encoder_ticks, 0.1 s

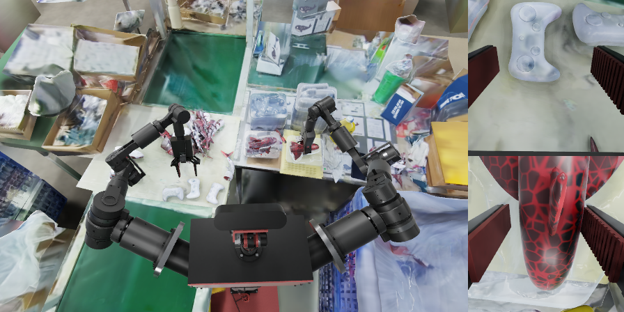R joints -60 60 84 -85 40 105 -65, 533 -351 42, 6 -10 -99, 99 10 5, 60. L joints 30 71 -50 -66 -81 110 120, 372 272 94, -47 -3 -88, -4 100 -1, 77. Camera -179 30 1318, 47 0 -88, -3 -100 -2
1367,2735,3000,1077,2501,3239,1305,60,2392,2853,1484,1301,1126,3300,3417,77

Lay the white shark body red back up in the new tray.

1366,2736,2999,1077,2500,3238,1305,75,2392,2853,1484,1301,1126,3300,3417,78
